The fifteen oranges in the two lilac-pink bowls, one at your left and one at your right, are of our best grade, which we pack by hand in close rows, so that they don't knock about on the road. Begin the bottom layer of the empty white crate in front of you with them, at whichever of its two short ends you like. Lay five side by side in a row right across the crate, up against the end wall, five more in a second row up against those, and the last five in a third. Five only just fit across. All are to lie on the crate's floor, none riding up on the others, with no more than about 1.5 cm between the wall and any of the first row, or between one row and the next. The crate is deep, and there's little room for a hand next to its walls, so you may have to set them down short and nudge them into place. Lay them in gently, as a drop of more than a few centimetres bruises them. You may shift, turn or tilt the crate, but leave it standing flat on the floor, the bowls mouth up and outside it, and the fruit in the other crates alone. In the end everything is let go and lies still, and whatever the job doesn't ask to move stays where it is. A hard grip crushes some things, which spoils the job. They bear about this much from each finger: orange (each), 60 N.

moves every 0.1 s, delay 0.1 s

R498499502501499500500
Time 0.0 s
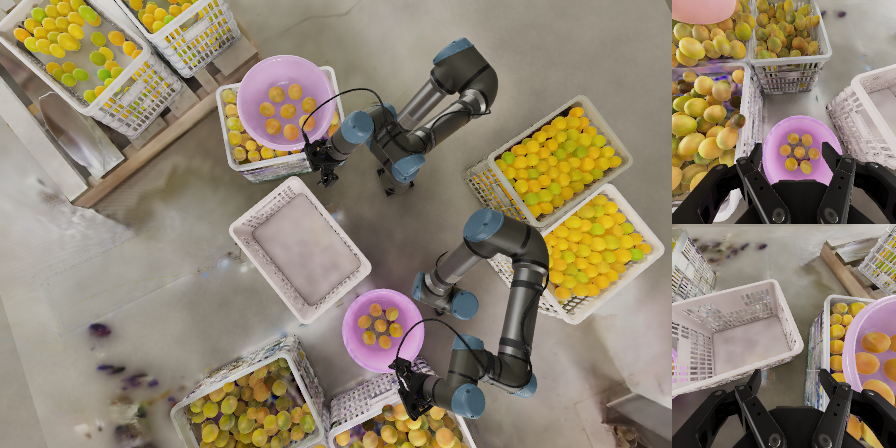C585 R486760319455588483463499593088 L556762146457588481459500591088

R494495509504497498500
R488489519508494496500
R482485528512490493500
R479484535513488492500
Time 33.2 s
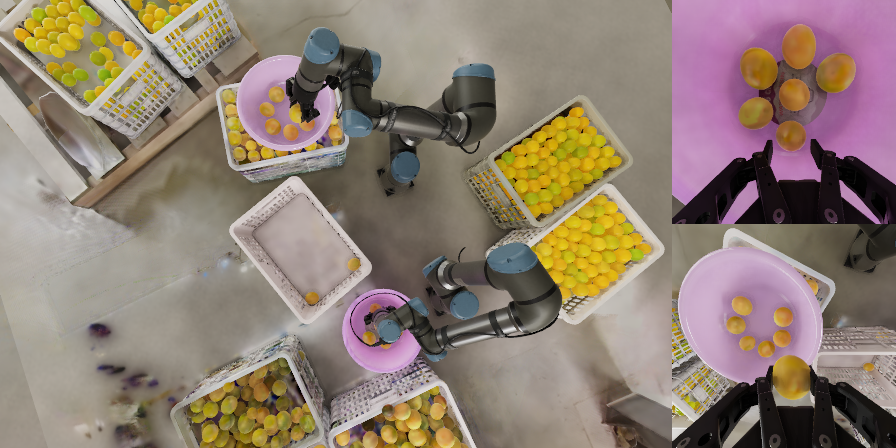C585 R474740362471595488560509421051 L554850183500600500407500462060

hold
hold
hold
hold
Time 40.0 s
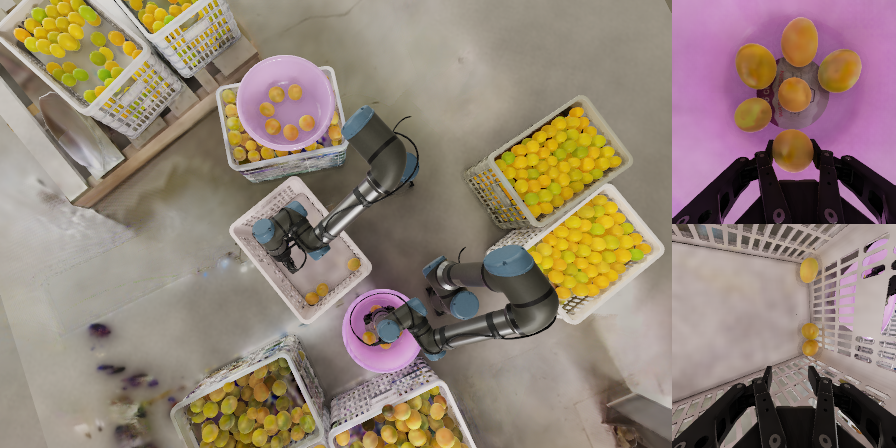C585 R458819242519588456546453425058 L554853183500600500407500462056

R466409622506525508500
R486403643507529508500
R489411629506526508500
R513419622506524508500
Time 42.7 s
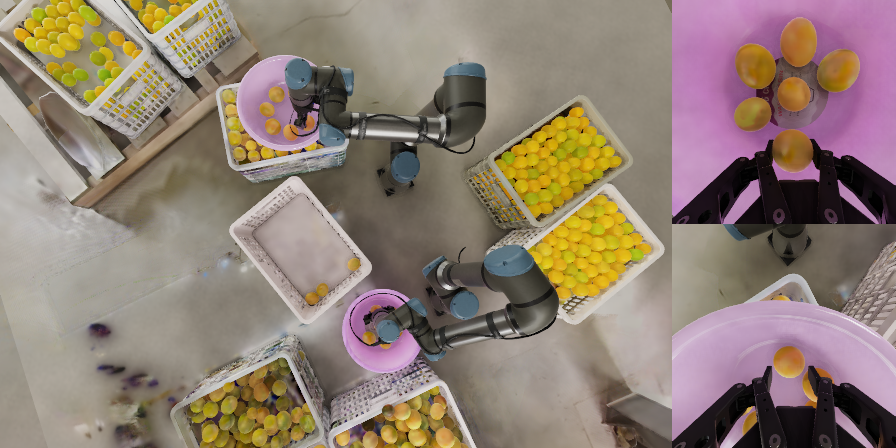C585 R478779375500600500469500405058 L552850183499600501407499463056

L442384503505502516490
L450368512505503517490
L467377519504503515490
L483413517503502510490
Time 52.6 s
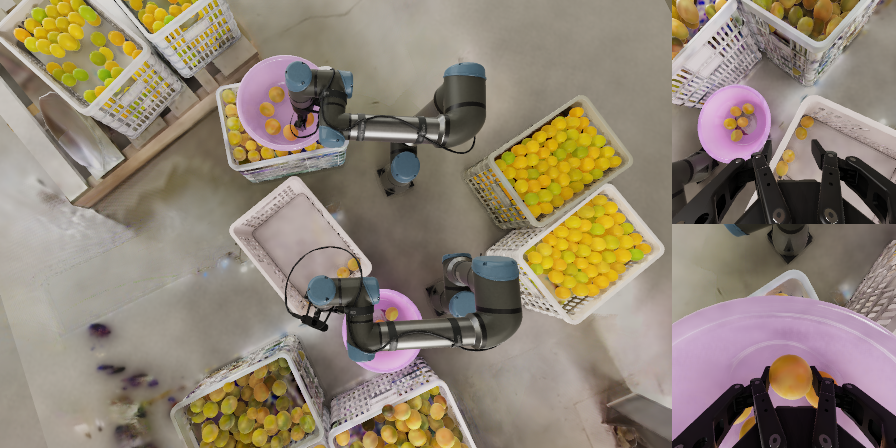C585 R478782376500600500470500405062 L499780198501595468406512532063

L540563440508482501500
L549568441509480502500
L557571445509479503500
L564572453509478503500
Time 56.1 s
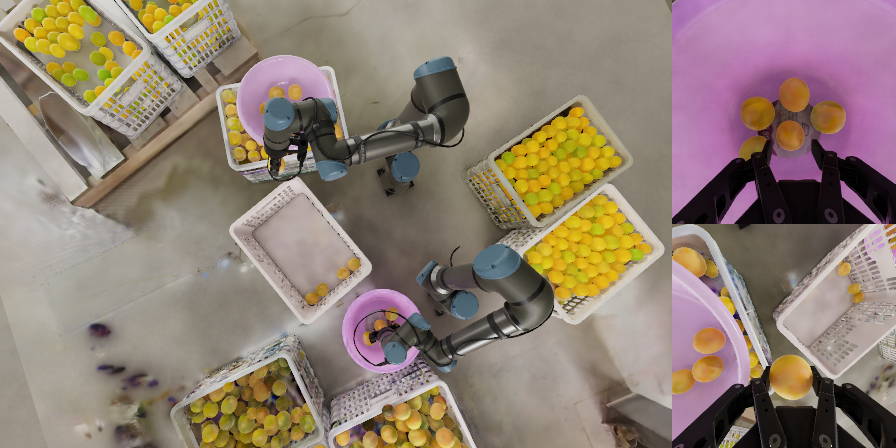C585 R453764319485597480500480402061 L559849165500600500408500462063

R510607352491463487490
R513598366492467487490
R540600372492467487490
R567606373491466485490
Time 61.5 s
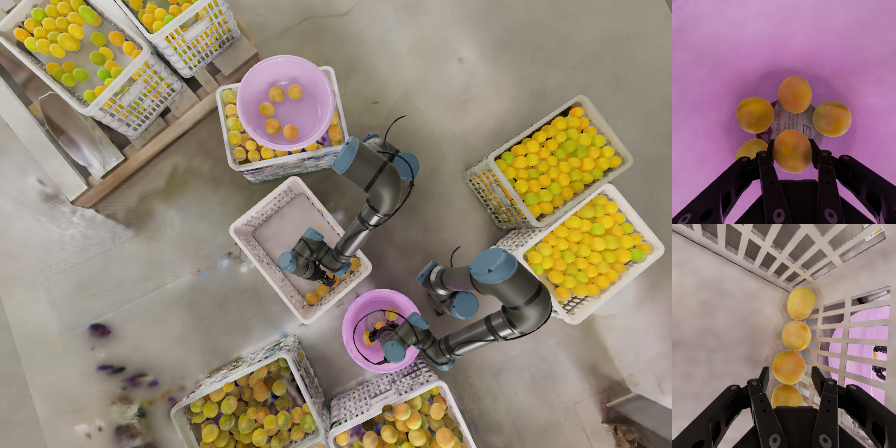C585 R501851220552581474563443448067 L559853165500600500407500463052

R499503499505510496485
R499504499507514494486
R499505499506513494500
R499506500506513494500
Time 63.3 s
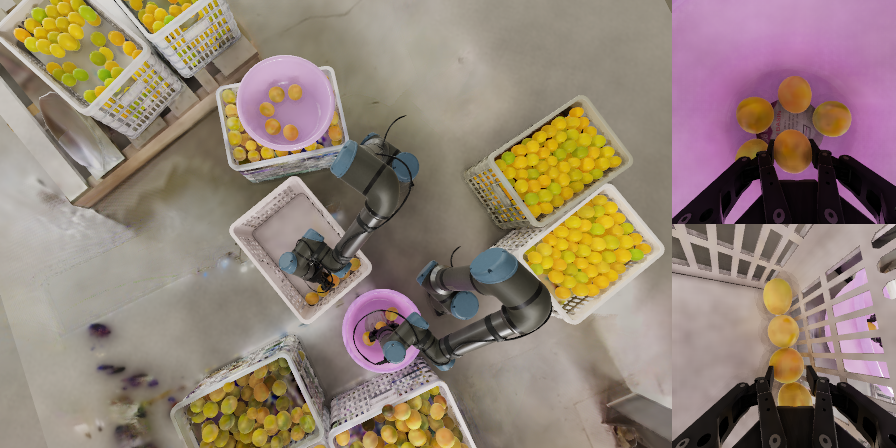C585 R502853217553579470542445428053 L559853165500600500407500463052

R496487506
R497484504
R496485504
R497490502
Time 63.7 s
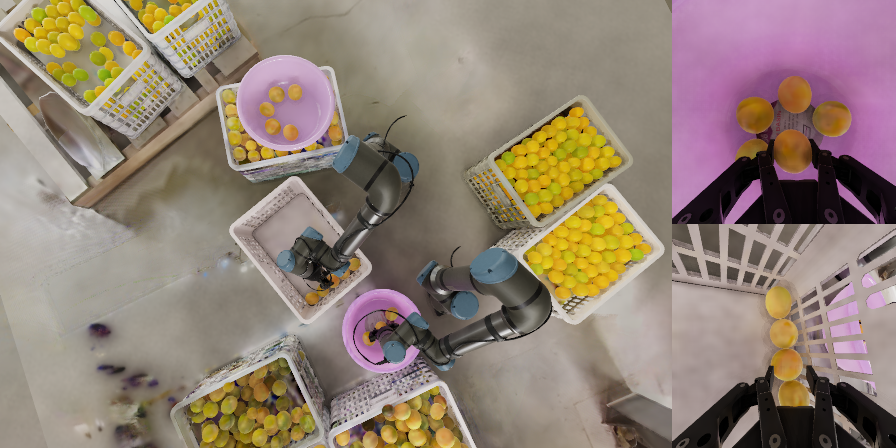C585 R501849219553579470541445428053 L559853165500600500407500463052

R499495501
hold
hold
hold
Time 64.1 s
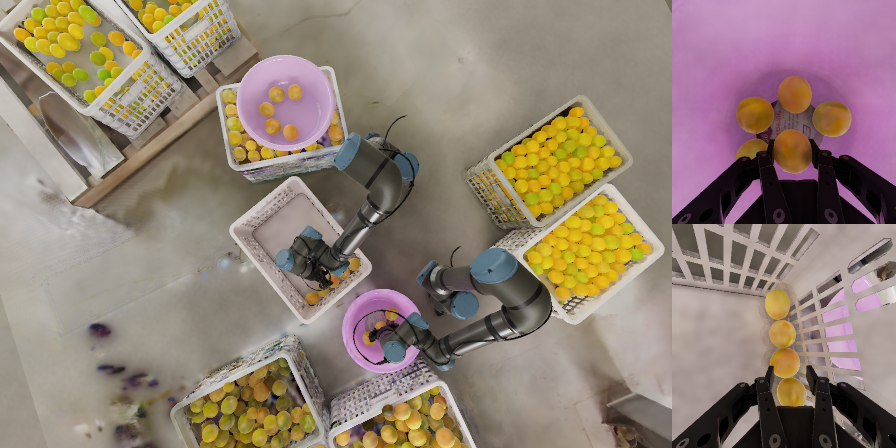C585 R500846219553579470541445428053 L559853165500600500407500463052

hold
R492495504500501501500
R467478516501505504500
R433453537501511508500
R404426565502517511500
R432445551502512508500
R427431572503515510500
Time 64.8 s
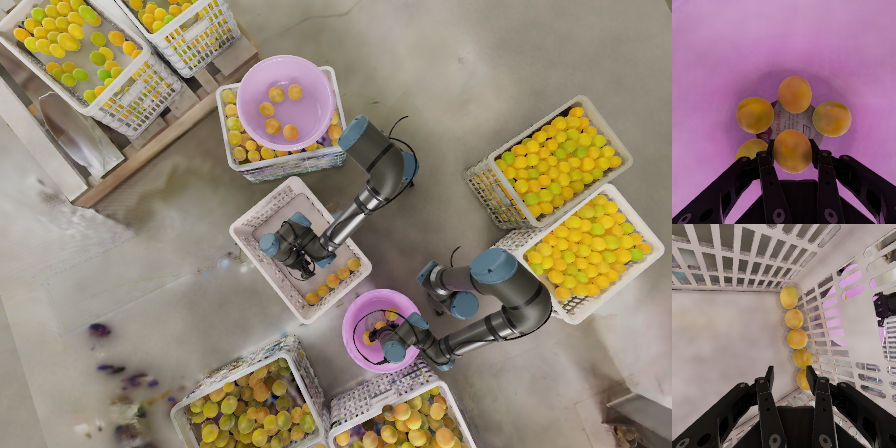C585 R477829234541584465536450421053 L559853165500600500407500463052

R425414601505519512500
R432421592504517511500
R450417607506517510500
R465408629507520511500
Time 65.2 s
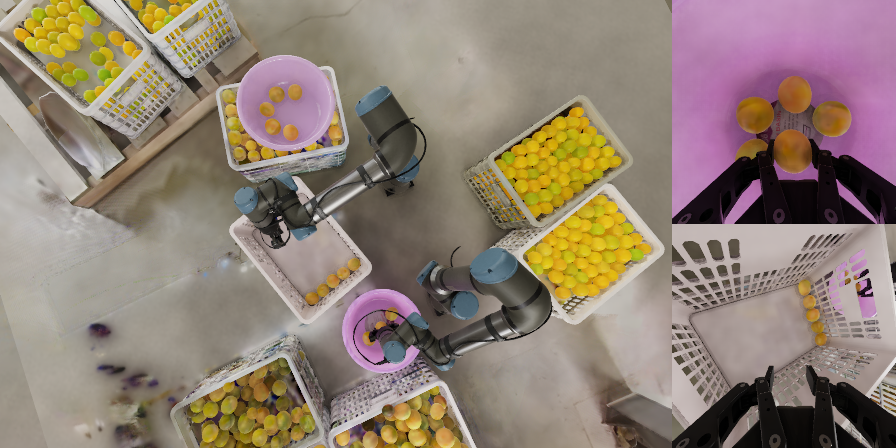C585 R454804262523590463526457413053 L559853165500600500407500463052

R469415616506518510500
R492421614507517509500
R509422616508517508500
R509430604507516507500
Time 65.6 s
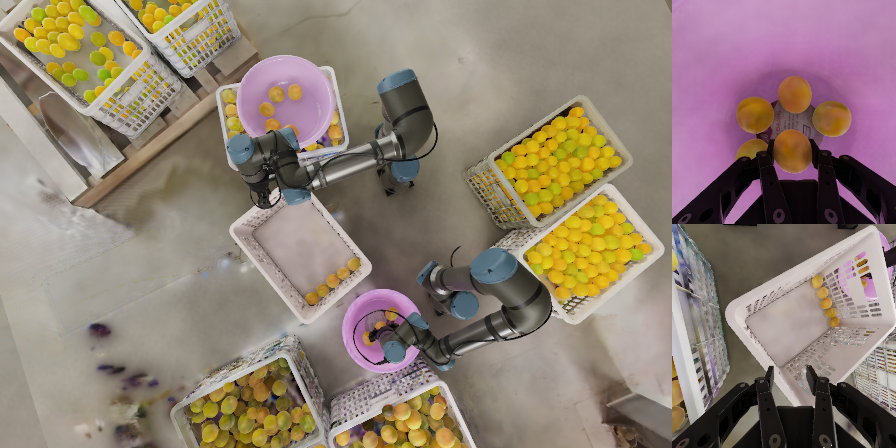C585 R445773305505595468510468406053 L559853165500600500407500463052

R520444584506513506500
R524455568505511504500
R526453570505511505500
R513479530503505502500
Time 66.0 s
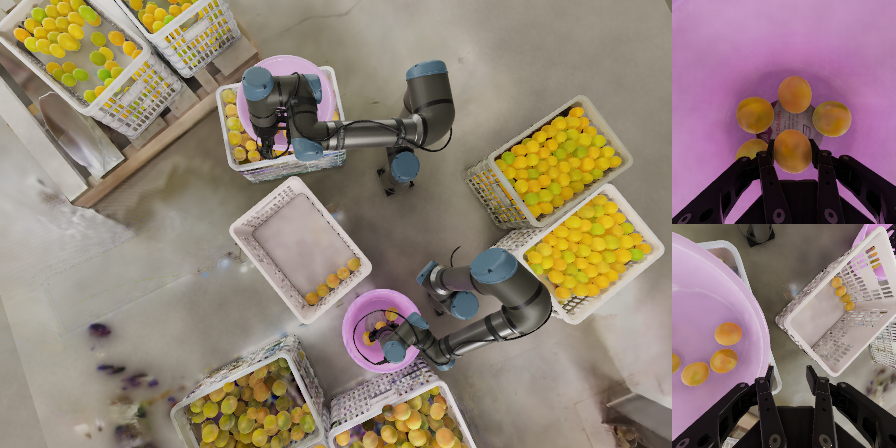C585 R452751339492597476494476403053 L559853165500600500407500463052

R503496507
hold
hold
hold
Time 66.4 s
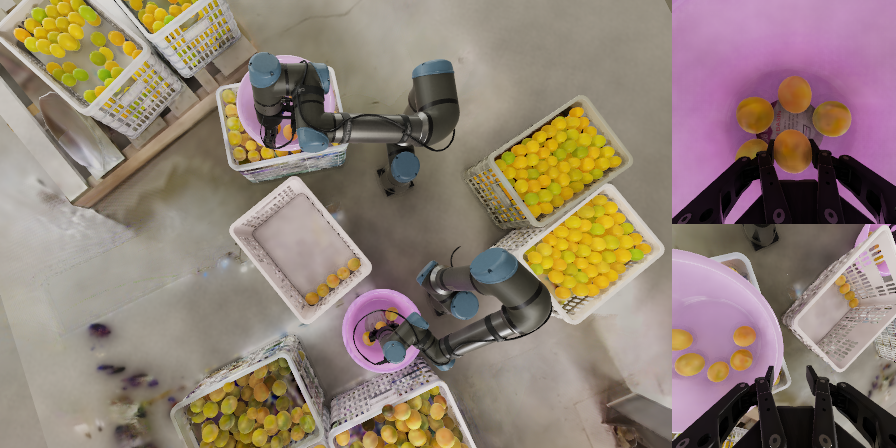C585 R454748343490597478492477403053 L559853165500600500407500463052

R485517525504501499500
R460557585513503495500
R463554581512503495500
R466573612515503492500
R481559593512502493500
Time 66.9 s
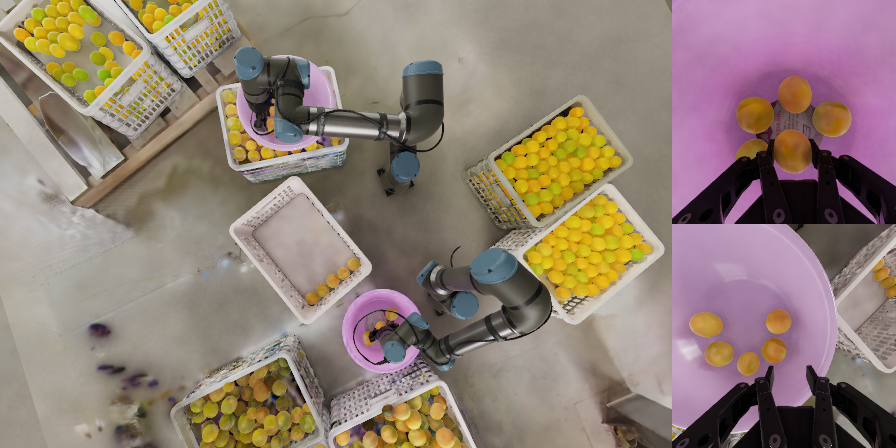C585 R443763366495599490489490401053 L559853165500600500407500463052

R485552581510502494500
R497516523503501498500
hold
hold
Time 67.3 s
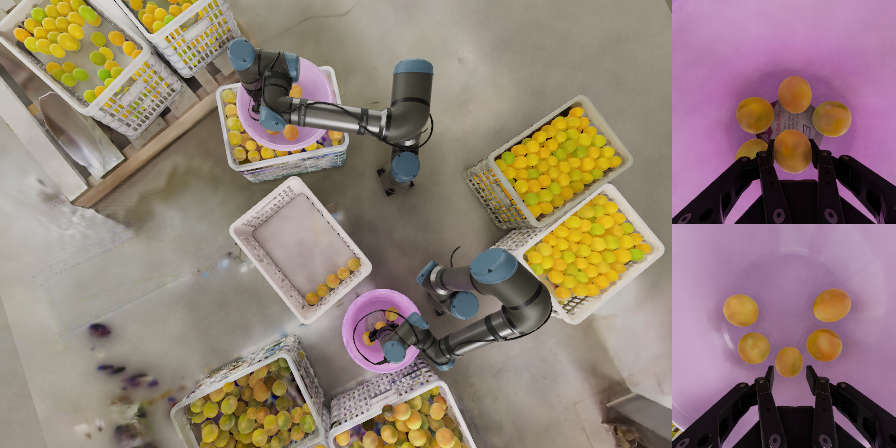C585 R439777388500600500487500401053 L559853165500600500407500463052

hold
L498499500
L493494499501502499490
L484486499501505499490
L476478500502509497490
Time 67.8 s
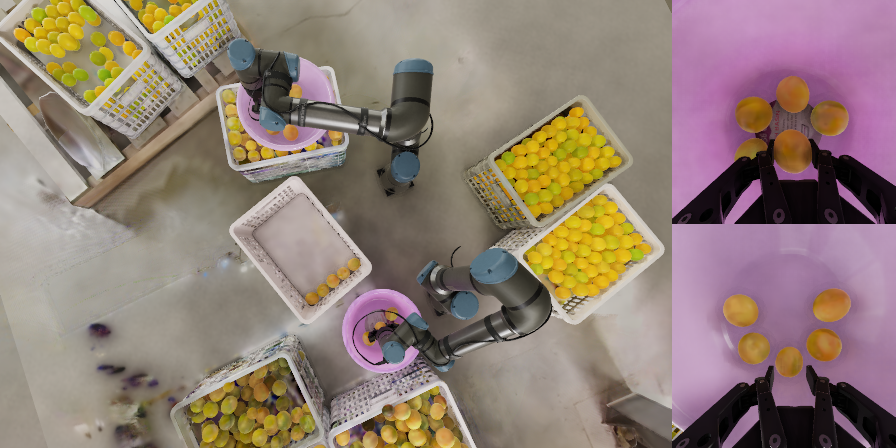C585 R439777388500600500486500401053 L558852164501600501407501464052

L468471502503511497490
L462464505504513495490
L457457509504515495490
L454451515504517494490
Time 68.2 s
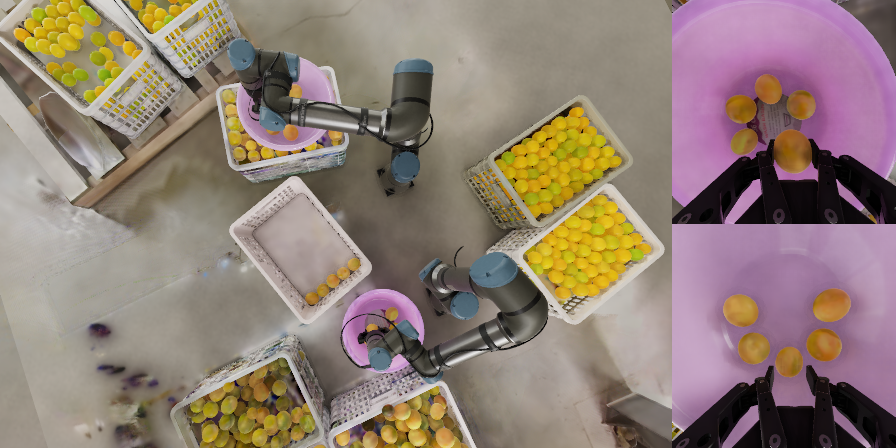C585 R439777388500600500486500401053 L546840165505600504403506477052

L453446521504518494490
L453442528504519493490
L456440534504520493490
L459438540504520493490
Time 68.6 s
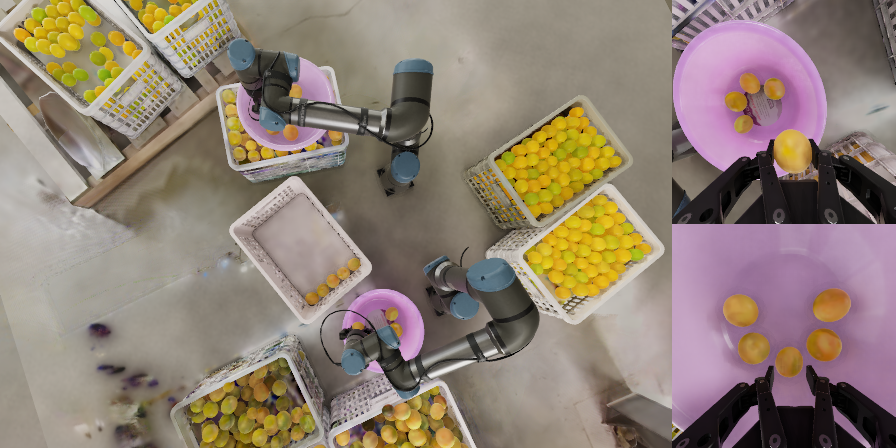C585 R439777388500600500486500401053 L529820173514599507401514500052

L465438545504520493490
L471439549503520492490
L478441551503519492490
L484445551503518493490
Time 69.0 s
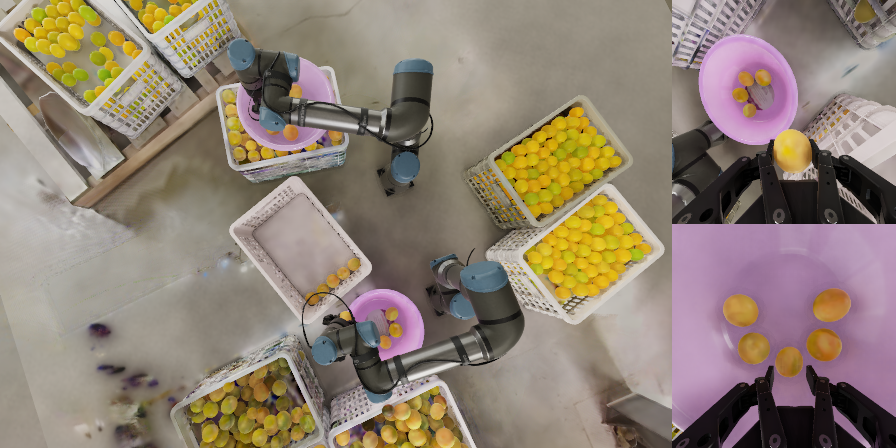C585 R439777388500600500486500401053 L517798189525597506406523525052

L490449549503516493490
L495455545502515494490
L498461540501513495490
L501470533501511496490
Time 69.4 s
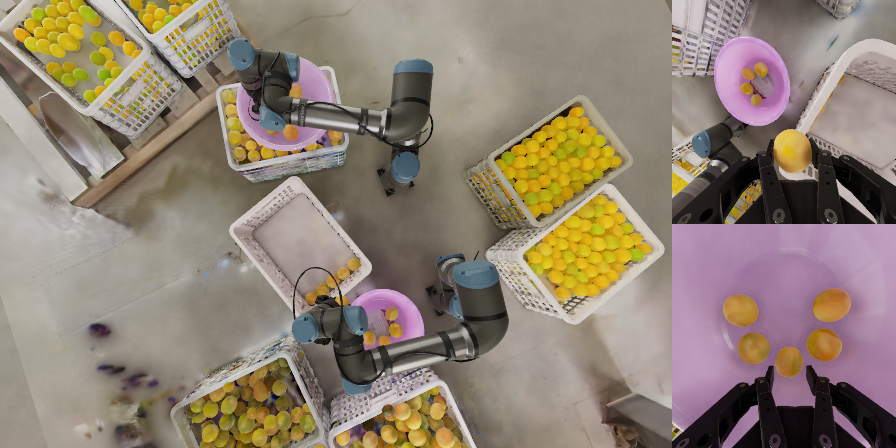C585 R439777388500600500486500401053 L513779206533594504415529543052

L502478525501508496490
L502487515501505497490
L501495506
hold
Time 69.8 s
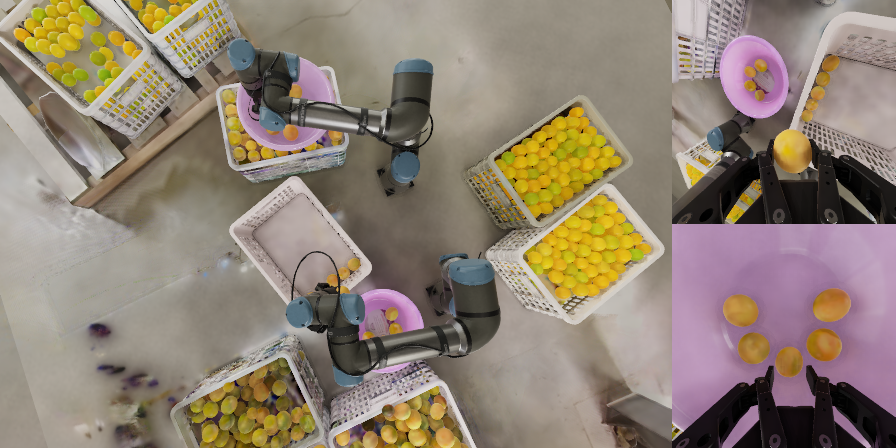C585 R439777388500600500486500401053 L514772214537593501420531551052

hold
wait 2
L493523510500503497490
L482580535499513491490
L481651569498524483490
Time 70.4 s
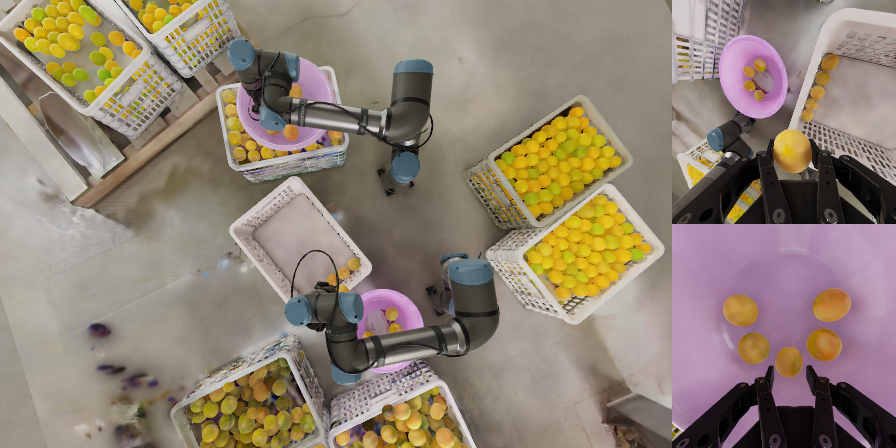C585 R439777388500600500486500401053 L512776216539592500422533554052

L490621556498520486490
L511635562497521484490
L529633558497522485490
L529618552497519486490
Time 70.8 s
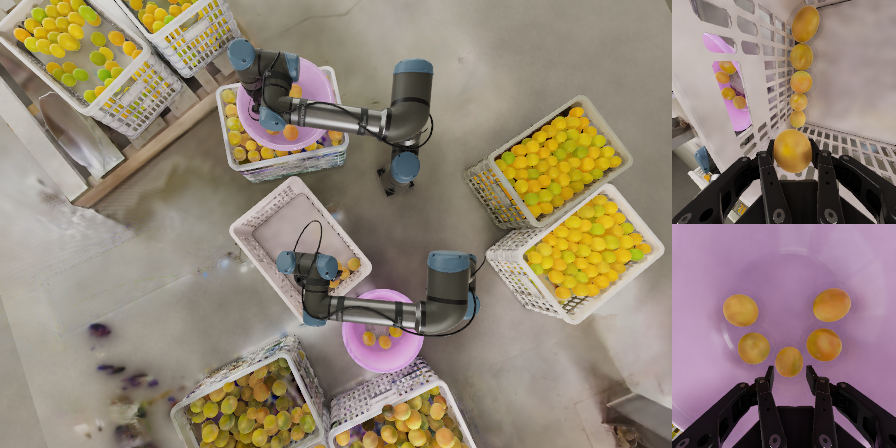C585 R439777388500600500486500401053 L511824238554583485446547570052

L524567528498511492490
L509522508499503497490
L508518507500503498490
hold
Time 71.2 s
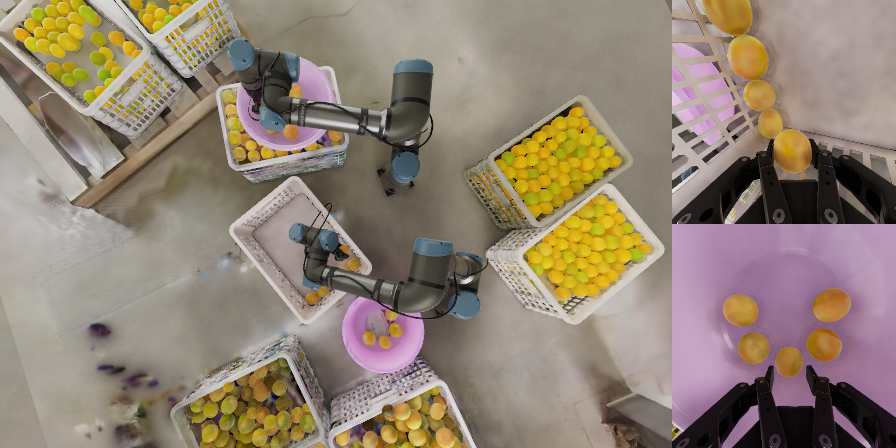C585 R439777388500600500486500401053 L518850249560576475463554576052

hold
hold
hold
R500504500500500500513
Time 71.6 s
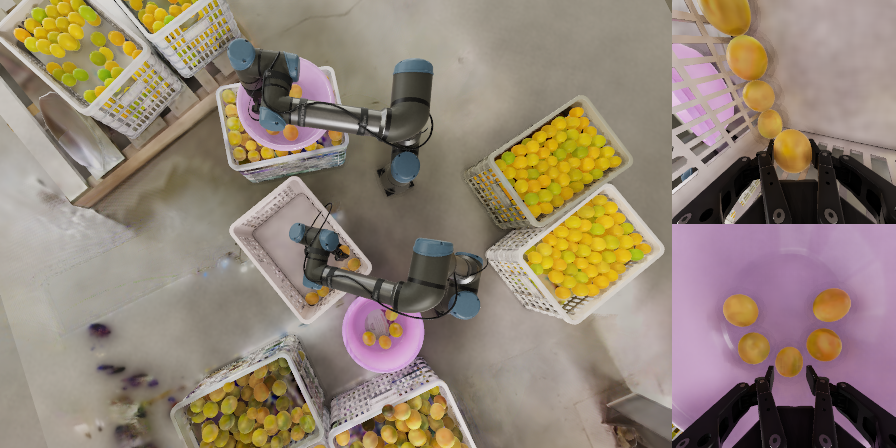C585 R439777388500600500486500401053 L518850249560576475463553576052

R500508500500500500512
R500513500500500500511
R500513500
R500512500 L502505498
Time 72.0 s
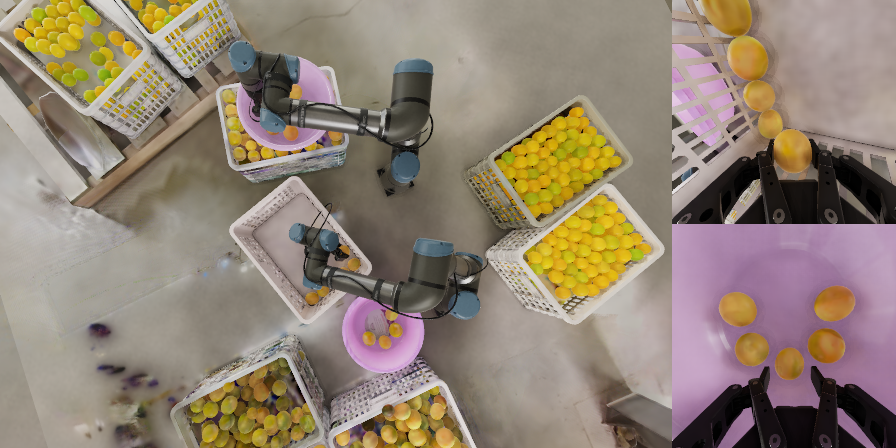C585 R439780388500600500486500401065 L518850249560576475463553576052

R501511500 L505510496
R501509500 L505512495
R501510500 L505512495
R500510500 L505513495
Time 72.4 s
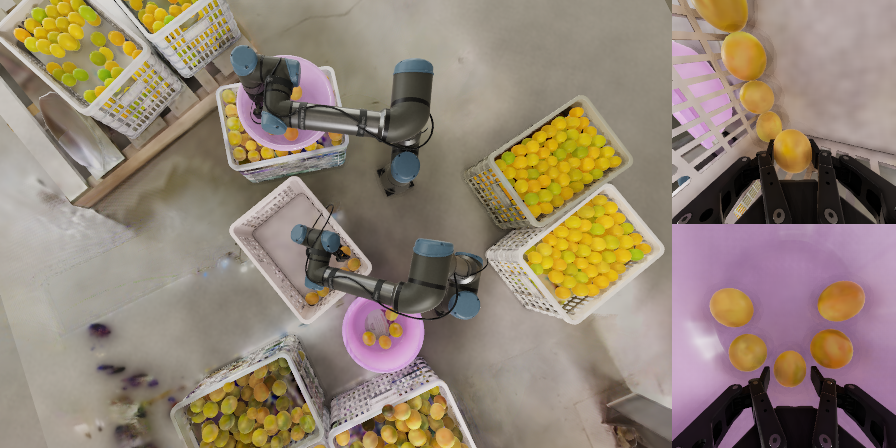C585 R439784388500600500486500401065 L520853248560576476463553576052

R501508500 L505510496
R501507500 L504509497
R501507500 L503508497
R501507500 L503509497
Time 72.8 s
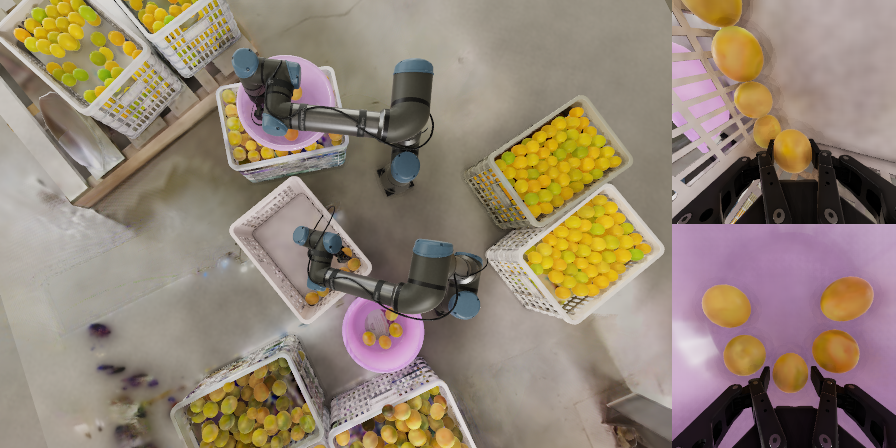C585 R439788388500600500486500401065 L522856246560576476463553576052

R500505500 L502507498
R500503500 L501504499
L501503499
R501500500500500500460 L501502499499500500514
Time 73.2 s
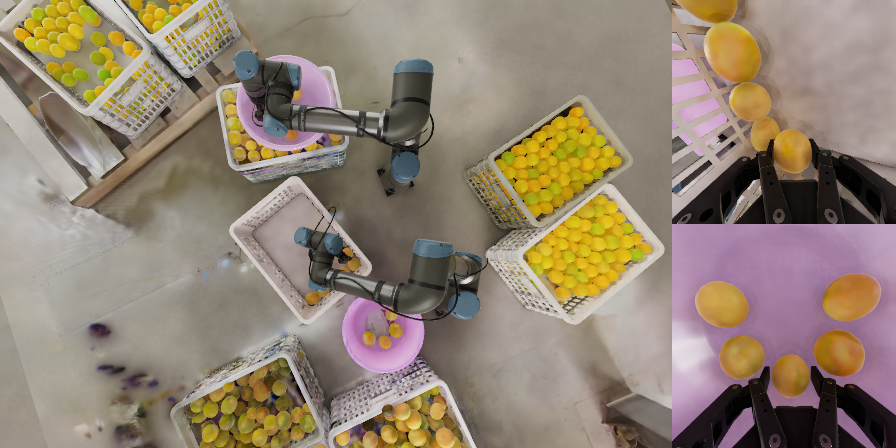C585 R439789388500600500486500401065 L522858246559577476463553576052

R501499500500500500460 L501502499499500500507
R501498500500500500460 L500502500499500500507
R501498500500500500460
R501497500500500500460
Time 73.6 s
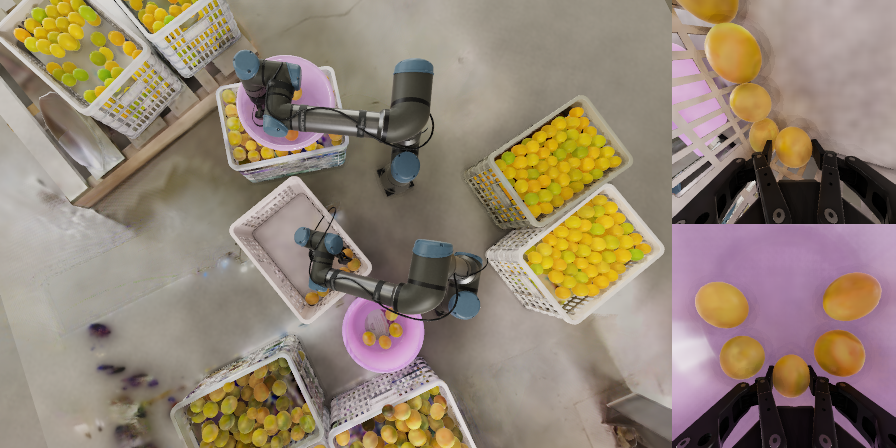C585 R439789388500600500486500401051 L522858245559577475462554576060

R501496500500500500460
R500495500
R500494500
R500491500 L498495502
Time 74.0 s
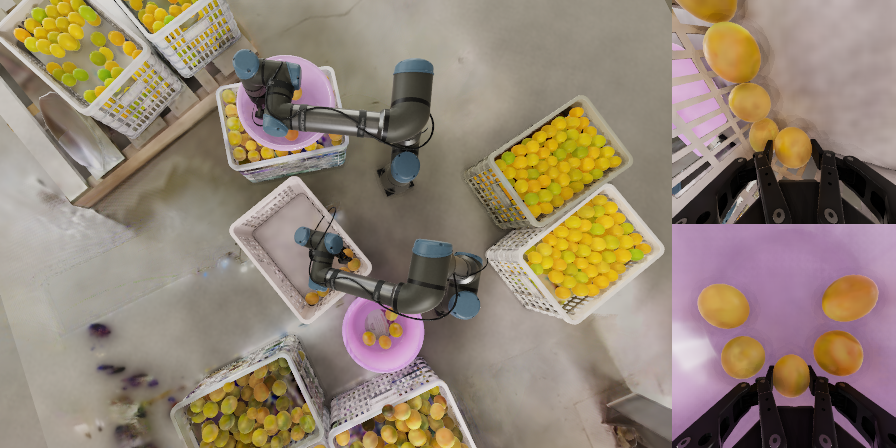C585 R439788388500600500486500401051 L522859246559576475463554575059

R500488500 L495491504
R500485500 L492487505
R500485500 L492487506
R500485500 L492487506
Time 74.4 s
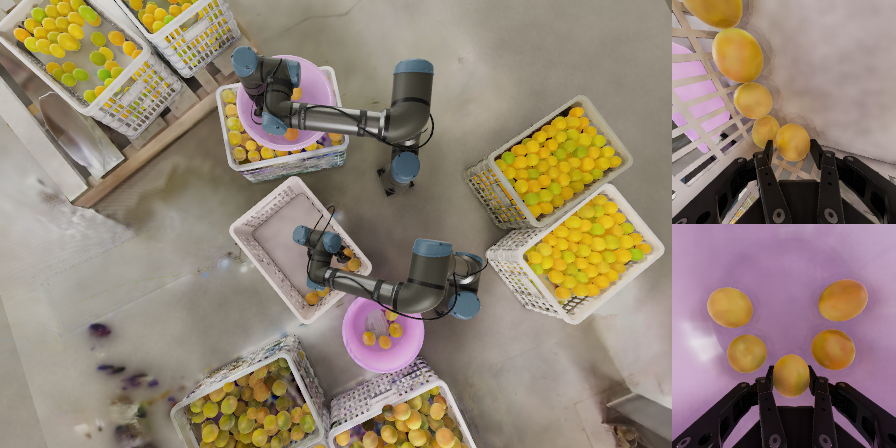C585 R439785388500600500486500401051 L521856247560576475463554575059

R500484500 L492487506
R500490500 L494492504
R500496500 L498497502
hold
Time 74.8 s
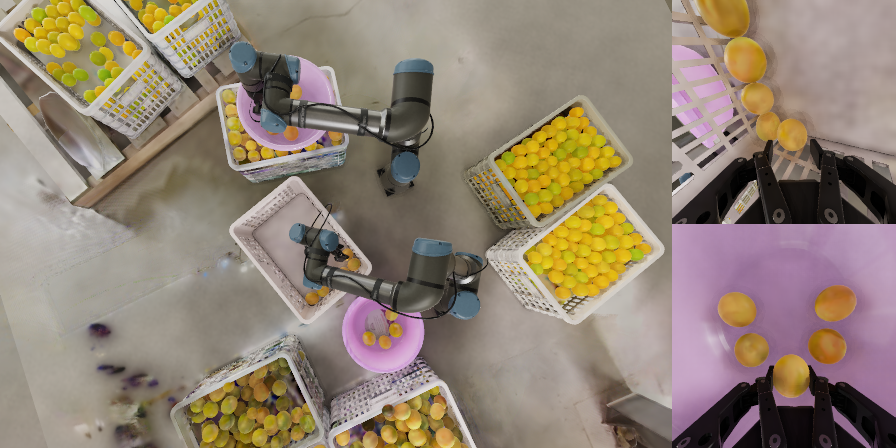C585 R439780388500600500486500401051 L518852248560576475463554575059

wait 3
L483469489500500505500
L453398460499500516500
L455403462499500515500
L458367445498500519500
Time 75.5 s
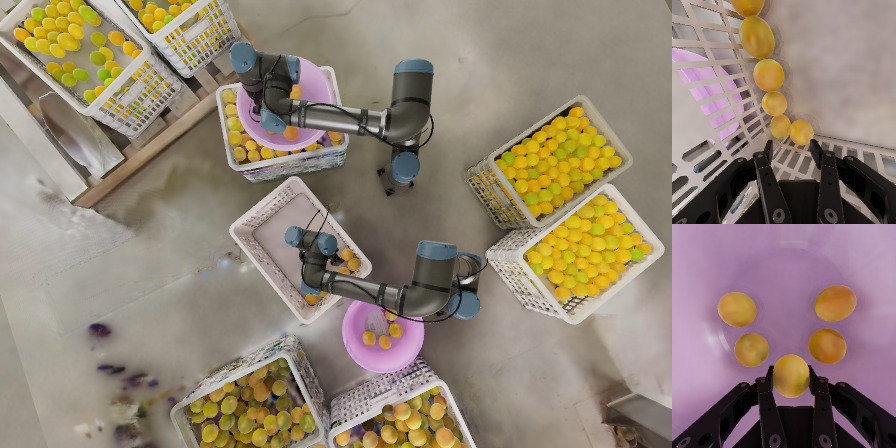C585 R439780388500600500486500401051 L510834241552582474457550575059

L478391453497500515500
L481405459498500514500
L497473488499500504500
hold
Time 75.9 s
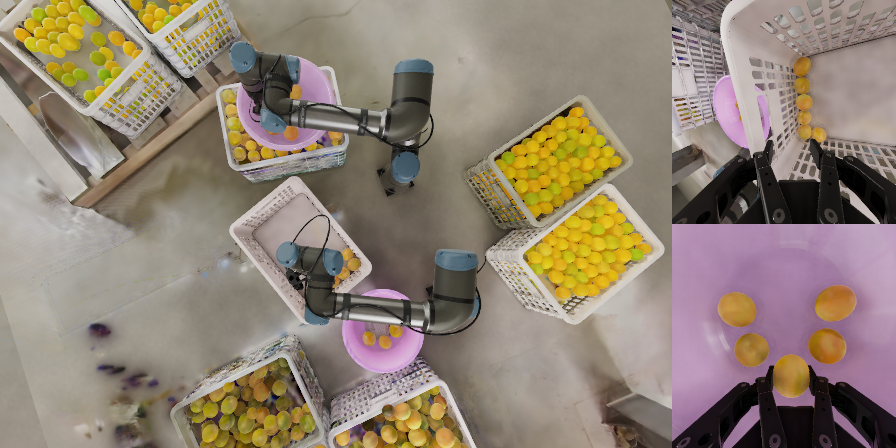C585 R439780388500600500486500401051 L501799227537589472449545574059

hold
hold
hold
L500497492502500502500
L501491473506499506500
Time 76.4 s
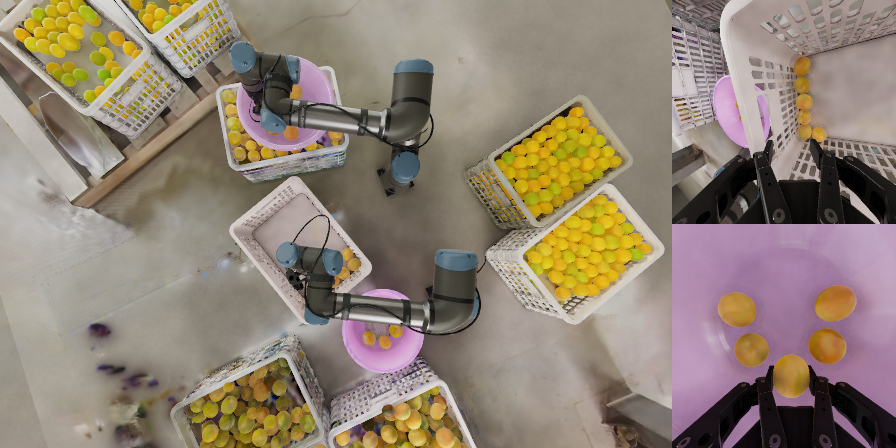C585 R439780388500600500486500401051 L501799227537588472450545574059

L505484448511498512500
L511477427514498518500
L518475417514499523500
L524475417511501526500
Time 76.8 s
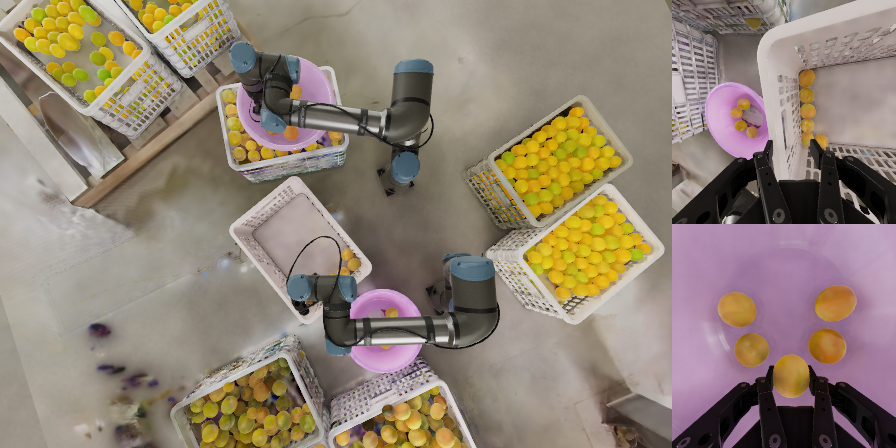C585 R439780388500600500486500401051 L503794208523596485442526578059

L527478427507502525500
L526483442503502521500
L519489463500501514500
L510495483499501507500
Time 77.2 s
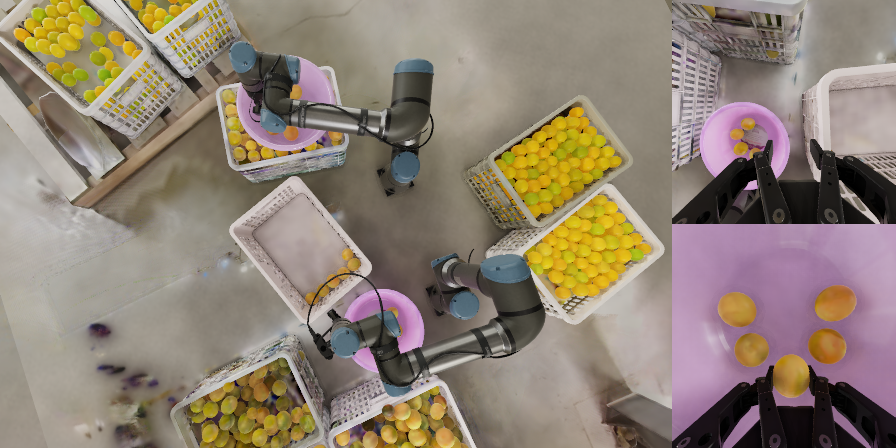C585 R439780388500600500486500401051 L512787183494600493440502580059

L503498497
hold
hold
hold
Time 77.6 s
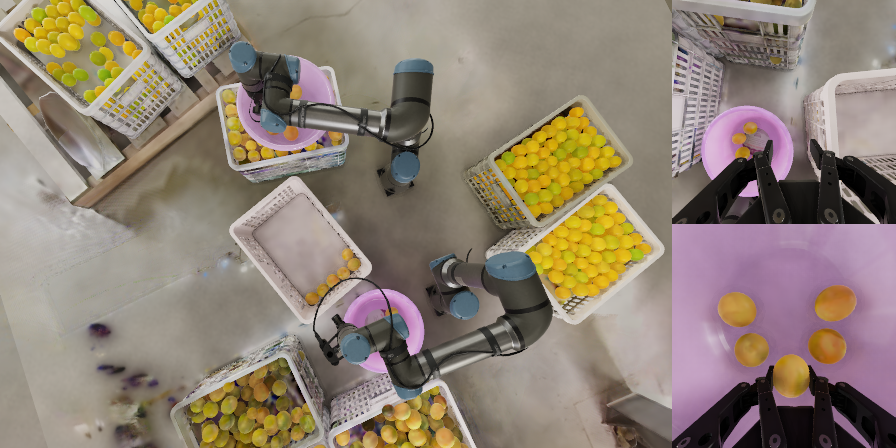C585 R439780388500600500486500401051 L514786181490599492441501580059

L501505497
L502518488500499500500
L505538474500498500500
L511556462499497501500
L519571455499497501500
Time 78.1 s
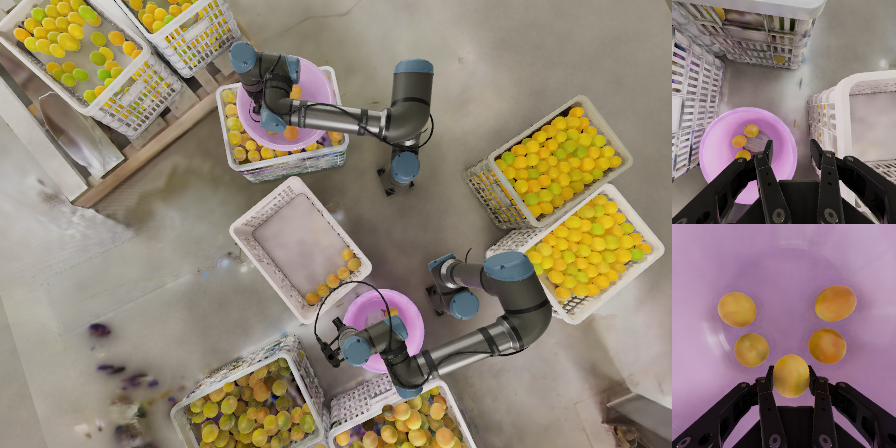C585 R439780388500600500486500401051 L515794175490599492439500580059

L528580454499497501500
L537583456499497501500
L545582462498496501500
L550576469498496500500
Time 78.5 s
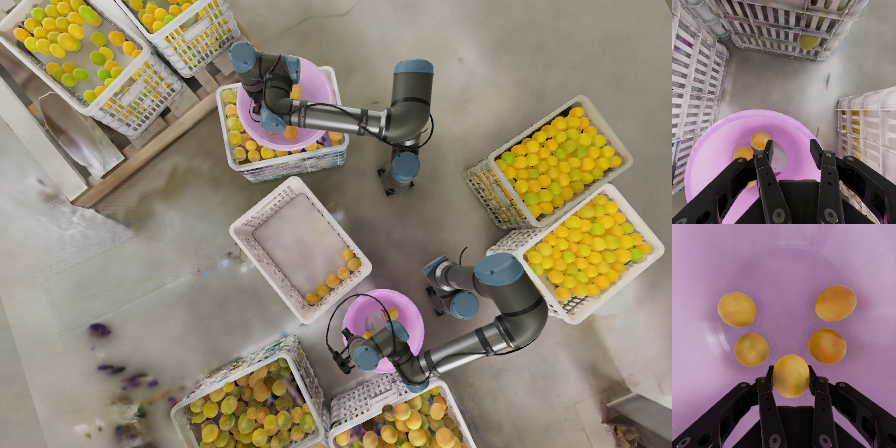C585 R439780388500600500486500401051 L525823159489599490436501577059

L550567478498497500500
L546555486499498500500
L538541493
L524525497500498500500
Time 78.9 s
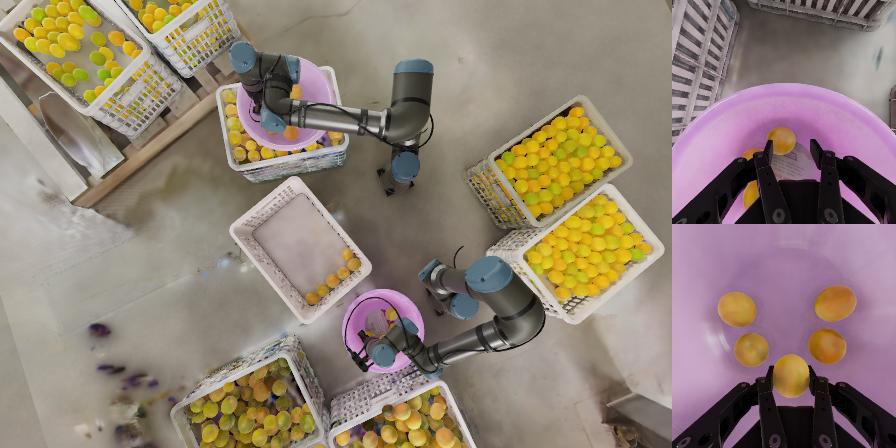C585 R439780388500600500486500401051 L543846152489599487434502575059

L511511499
L502502500
hold
hold
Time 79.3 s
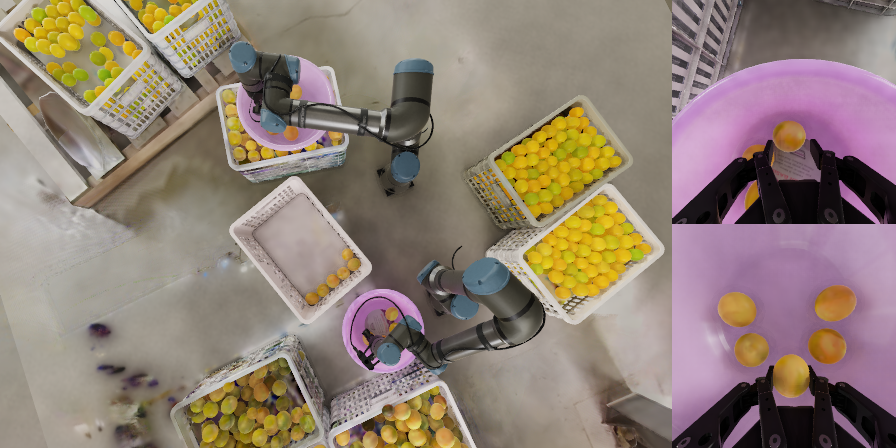C585 R439780388500600500486500401051 L547850152489599487433502574059

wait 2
R495463469496490506490
R497395411490471516490
R498401417491473516490
R510408423492475515490
R508465470497490506490
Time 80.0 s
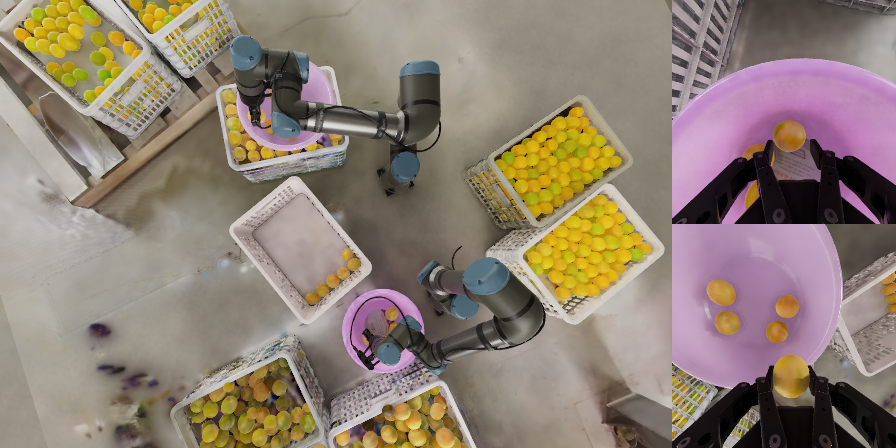C585 R438753365486598489513491401051 L547850152489599487433502574059

R506470475498492505490
hold
hold
hold
